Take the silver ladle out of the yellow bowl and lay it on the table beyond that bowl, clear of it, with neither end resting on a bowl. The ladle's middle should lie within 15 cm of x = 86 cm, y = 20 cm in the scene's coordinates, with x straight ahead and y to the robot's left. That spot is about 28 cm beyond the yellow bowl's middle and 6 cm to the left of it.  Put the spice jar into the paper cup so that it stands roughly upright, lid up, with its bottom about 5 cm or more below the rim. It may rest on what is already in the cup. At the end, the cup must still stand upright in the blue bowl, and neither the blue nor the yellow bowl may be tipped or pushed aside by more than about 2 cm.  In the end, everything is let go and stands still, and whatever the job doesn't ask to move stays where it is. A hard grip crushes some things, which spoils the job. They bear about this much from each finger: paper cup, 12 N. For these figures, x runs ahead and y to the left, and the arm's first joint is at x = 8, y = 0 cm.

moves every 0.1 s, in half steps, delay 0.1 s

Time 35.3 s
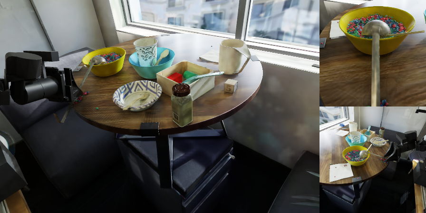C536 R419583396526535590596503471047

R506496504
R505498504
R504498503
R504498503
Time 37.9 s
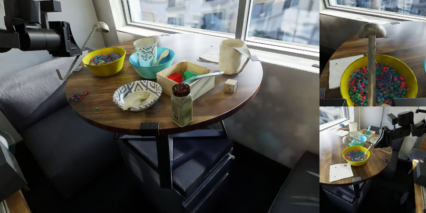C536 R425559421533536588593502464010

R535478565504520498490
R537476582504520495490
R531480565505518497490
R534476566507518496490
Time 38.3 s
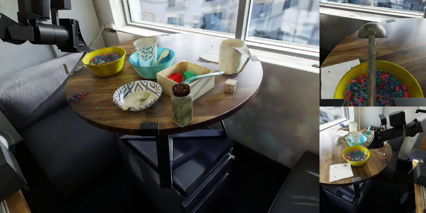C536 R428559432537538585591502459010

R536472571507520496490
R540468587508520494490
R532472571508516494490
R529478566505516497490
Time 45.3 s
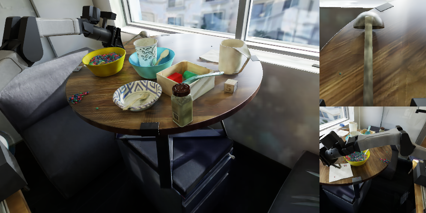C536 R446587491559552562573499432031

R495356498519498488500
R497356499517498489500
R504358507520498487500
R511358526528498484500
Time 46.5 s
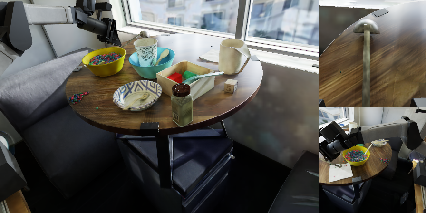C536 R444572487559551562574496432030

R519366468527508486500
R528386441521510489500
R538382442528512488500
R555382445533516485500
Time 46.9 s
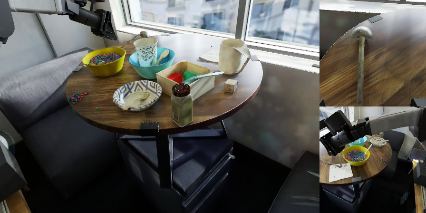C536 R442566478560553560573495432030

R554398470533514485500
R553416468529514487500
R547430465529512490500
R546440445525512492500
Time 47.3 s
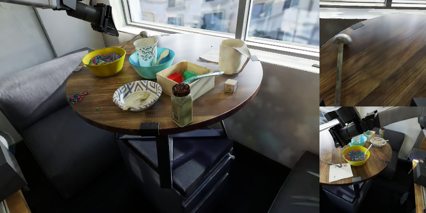C536 R448561467564550558569495427030

R541432466525510492500
R547422469529510490500
R546418467530510489500
R543426451529510490500
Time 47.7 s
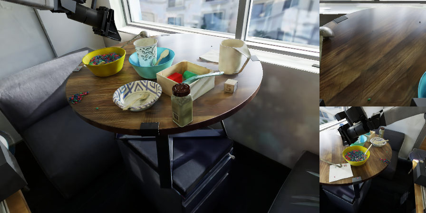C536 R452561456567552553564495424030

R538430469526508489500
R544430468528508488500
R544432467528508488500
R544438450524508490500
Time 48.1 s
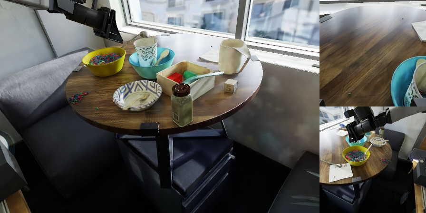C536 R456560444570553549560495420030

R540436468524506490500
R546432467525506487500
R544434464525506487500
R544440450523508488500
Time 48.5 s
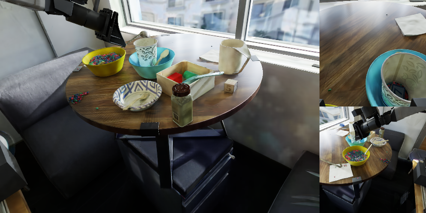C536 R460560433571553546556496417030

R540440468522506486500
R545438466522506486500
R544440464521506485500
R546442450520506486500
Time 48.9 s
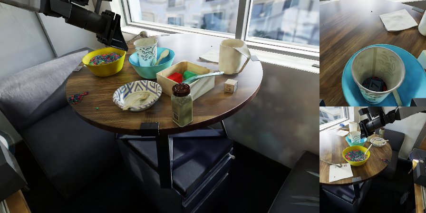C536 R464560422573554542552497415030

R543442465520506486500
R546440463521506485500
R544442459520506486500
R546446445518506486500
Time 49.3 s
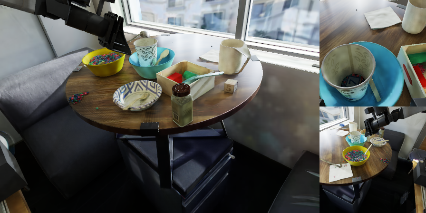C536 R468559412574555539548498412030

R543446465517504485500
R544446459517506485500
R543450458515506486500
R546452445515506486500
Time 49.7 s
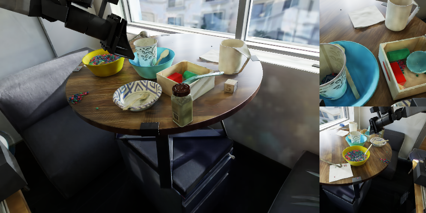C536 R472559402576555535543498410030

R543450460515504486500
R543450453514506484500
R545452452512504485500
R546454441512506485500
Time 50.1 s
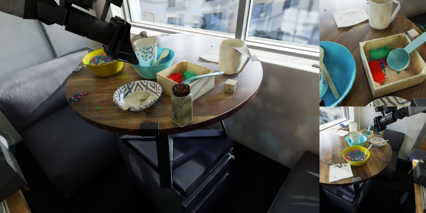C536 R476558391577556531538499408030

R542454459512504485500
R541456452511506486500
R543456451511504486500
R545456439511504486500
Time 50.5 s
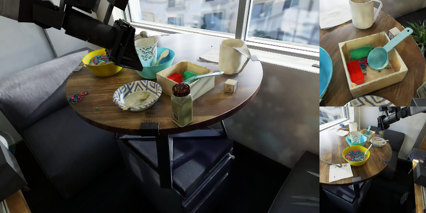C536 R480558380578556528534499406030

R539458453509504487500
R540458446509506487500
R541460448506504486500
R543458444508504485500
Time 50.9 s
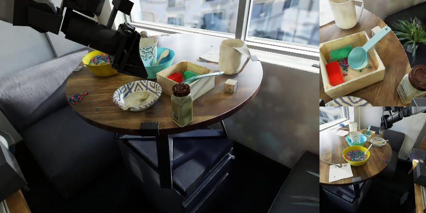C536 R484559369579557524529500404030

R541456452508504485500
R541456457508504485500
R540454468506500486500
R541454475507500483500
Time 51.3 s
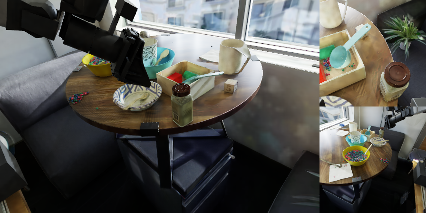C536 R486559360579558521525500403030

R544452480507500483500
R545452482506502481500
R545454486506500481500
R544456489504500482500
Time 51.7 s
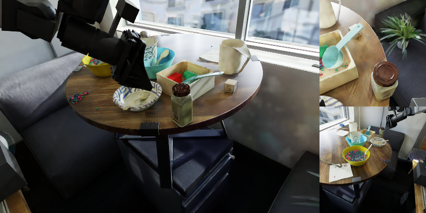C536 R487558355579558520524501403030

R542458490505500484500
R543460487505502484500
R543464487505502484500
R539468493506500486500
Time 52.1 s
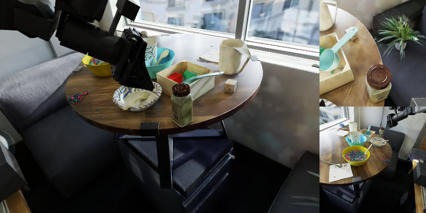C536 R488557353580557519523500403030

R538470499506500486500
R538470503506500486500
R536468504505500484500
R536468504503500485500
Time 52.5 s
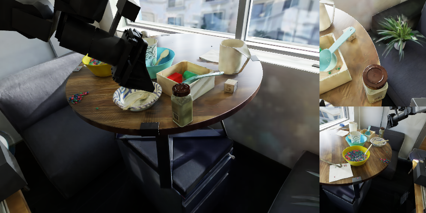C536 R489557351580557519523501403030

R536468504505500484500
R533470503504500487500
R528474502504500487500
R519480502503500489500
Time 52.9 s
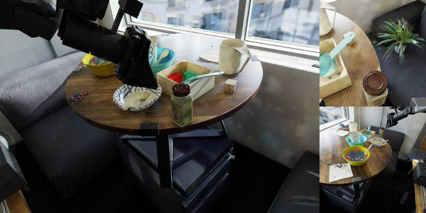C536 R492555352582554520523501403030

R510488502501500493500
R504496503
hold
hold
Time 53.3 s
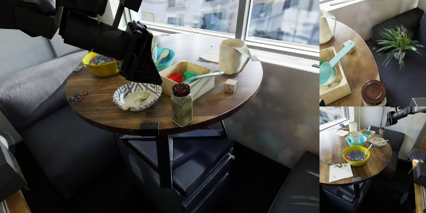C536 R494553352584551520523501403030

R498504501
R498504501
R497504499
hold
R499504498
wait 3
R515516503501500502540
R531528509501500502540
R547536512501500502532
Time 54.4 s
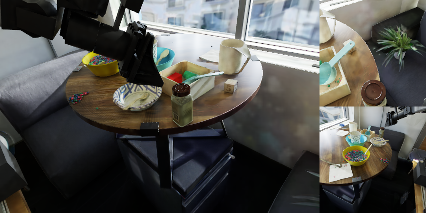C536 R494554352583552520523501403053

R549528513501500497510
R546514510
R535494511503500492500
R533488512503500492500
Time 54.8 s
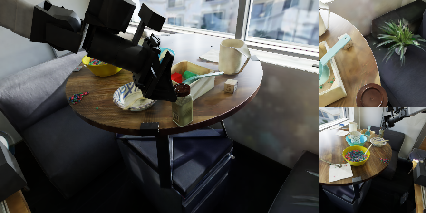C536 R500562353581555520523501403073

R531486511503500492500
R529492512501500493500
R524498512
R522502511
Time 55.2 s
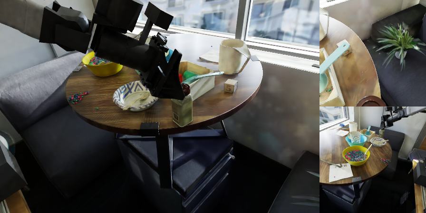C536 R504562354582553520523501403073

R522500509
R522498509
R519494506
R513492504
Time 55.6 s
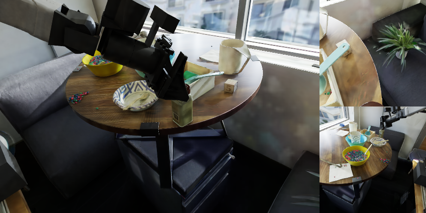C536 R507564354582553520524501403073

R509490504
R507490505
R507490505
R507492505
R506494504
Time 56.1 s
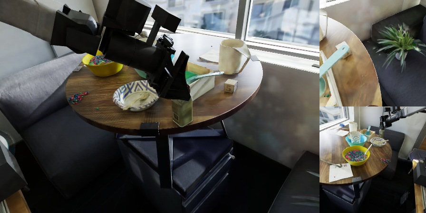C536 R508563355583552520524500403073

hold
hold
hold
hold
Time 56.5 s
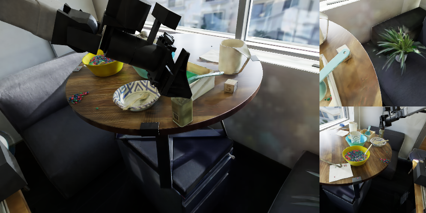C536 R508563355583551520523501403073

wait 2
R497500499501500502460
R497500499501500502460
R497500499501500502460
R497500499501500502460
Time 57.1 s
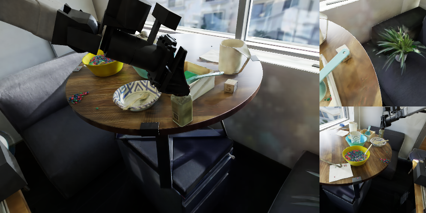C536 R508563355583551520523501403042

R497502499501498502460
R497502499501498502460
R497500499500500500460
R497472504500494500490
R496442505500488500490
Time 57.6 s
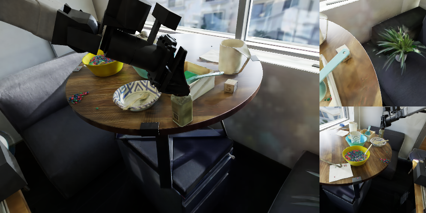C536 R508563355583552520523501403041

R488400520500478500490
R482358536500468496490
R465340558500464491490
R465372549502472490490
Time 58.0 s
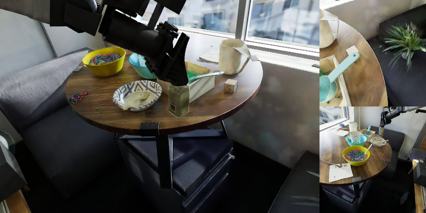C536 R508552359579555528532503405041

R447380563500472491490
R440404576501474493490
R437414584501476493490
R435416585502478490490
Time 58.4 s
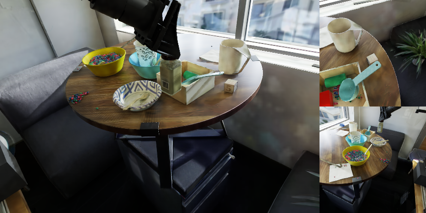C536 R501543369574557537542503409041

R452418560503484487490
R457420556503488485490
R458422558503492483490
R452424565504492482490
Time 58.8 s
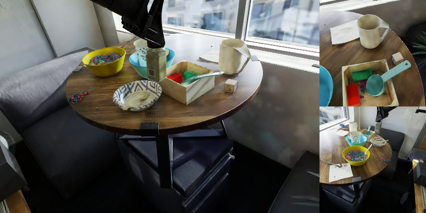C536 R494541380570558543550503414041

R459428552505496484490
R457434556506494486490
R455444552505496488490
R452450556503498489490
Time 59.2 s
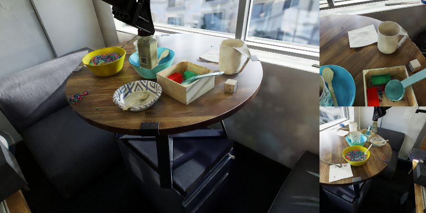C536 R488537391568556547555503417041

R459452543503500489490
R460450541505498488490
R464448532505500488490
R470448524505502488490
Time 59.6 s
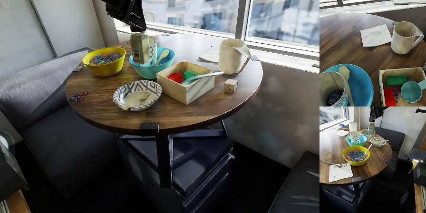C536 R482536402566556550559502419041

R475448517505502488490
R477448516505502488490
R481446512507500487490
R485444510507502487490
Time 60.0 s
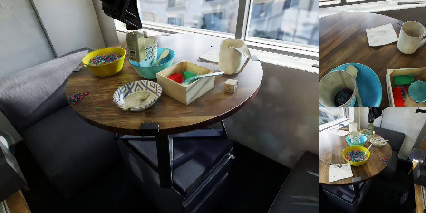C536 R478536405565557549559502419041

R487444509509502487490
R487442509509502487490
R486442512509500487490
R488442508509500487490
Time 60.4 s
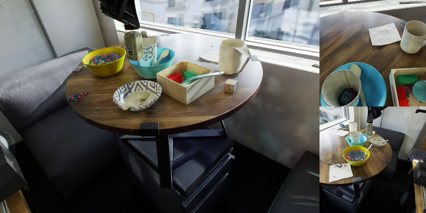C536 R477537407565558549559502420041

R491442505509500487490
R495440498509502487490
R495442496509502487490
R495442496509502487490
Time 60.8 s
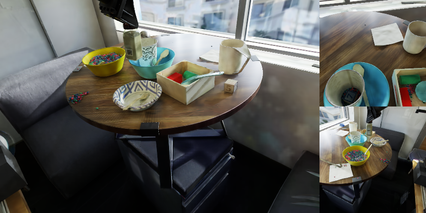C536 R476537408565558550560502420041

R496442497509502487490
R496446497507502487490
R500460500506502490490
R504480503504500494490
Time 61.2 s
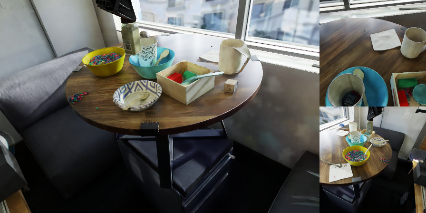C536 R475531408567554551559501420041

R507496505
R507502505
R507502505
R506502504
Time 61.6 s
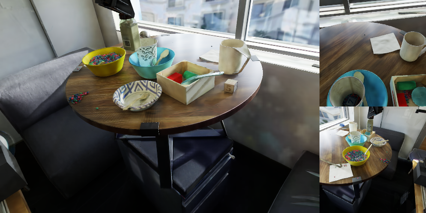C536 R475529407568552551559501419041

R506504504
R504506503
R504506503
R504508503
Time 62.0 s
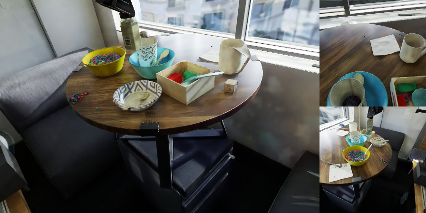C536 R476528408569551551559501419041

R503508501
R503508501
R501510502
R500508500
R500506500
hold
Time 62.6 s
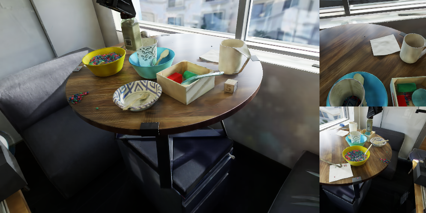C536 R476529408569551551559501419041

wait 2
R509494527500494500490
R517486554498488501490
R515486551498488501490
R506494560497488504490
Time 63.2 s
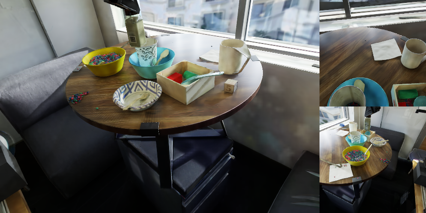C536 R481526414569548554561501421041

R500502561495488507490
R502506553495490507490
R503516559495492507490
R501526560492494511490
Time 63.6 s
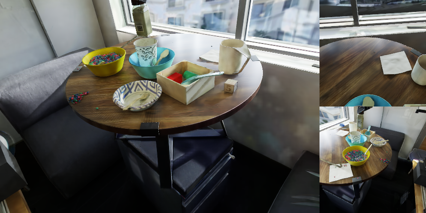C536 R483523425567547557565501424041

R503542555492496511490
R499558546493498508490
R489578517490502512490
R492582502493504508490
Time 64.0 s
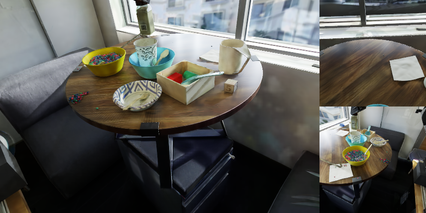C536 R484528434564549559568501427041

R499584494496504506490
R497572490
R497524490505504497490
R501488497511504490490
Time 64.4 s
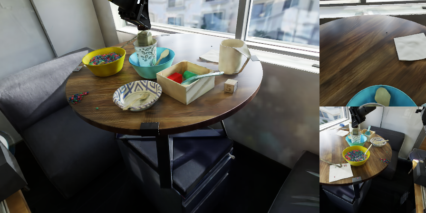C536 R483550434559559555568501426041

R504468498513504486490
R500468496512504487490
R497472490509504491490
R497472490507504492490
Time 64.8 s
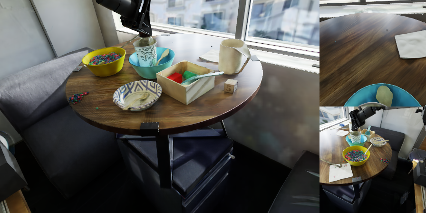C536 R484552434561556556568501426041

R497478490506504495490
R496484488504504495490
R495490489504504495490
R494496488
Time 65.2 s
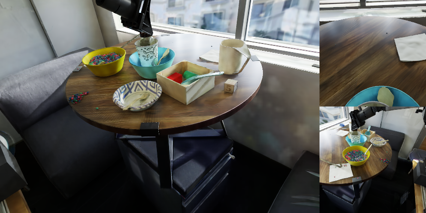C536 R484552435562553558567501426041

R493496486
R493496486
R491496487
R490496485
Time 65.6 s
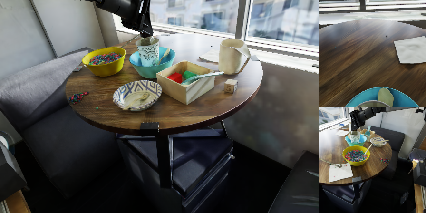C536 R485552435563551558567501426041

R490496485
R490496485
R491496487
R492496488
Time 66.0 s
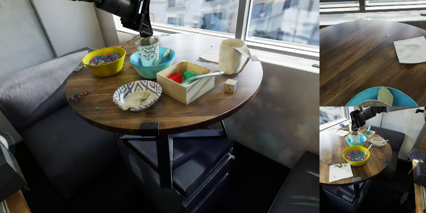C536 R484552434564551558567501426041

R494496492
R495496494
R496496493
R495496496
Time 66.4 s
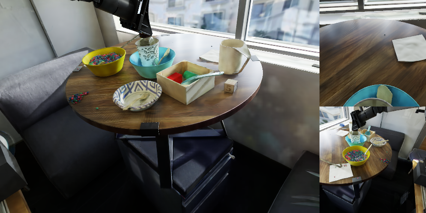C536 R484552433564551557566501425041

R497498499
R498498501
hold
hold
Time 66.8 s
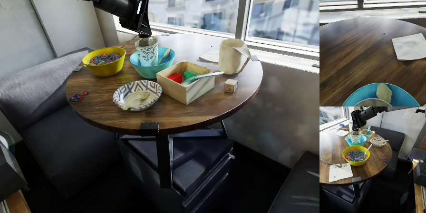C536 R483551433564552557566501425041

R501498502500498500522
R501498502500498500522
R501498502500498500521
hold
R499504503
